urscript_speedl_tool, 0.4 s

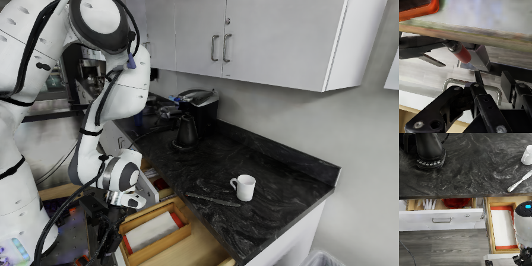R -293 598 428, -19 84 -50, -70 24 68, 30. Camera 545, 1 37 93, 100 -2 0

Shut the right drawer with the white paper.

speedl(in_tool([0.000, 0.001, 0.001, 0.00, 0.00, 0.00]), a=5)
rq_move(168)
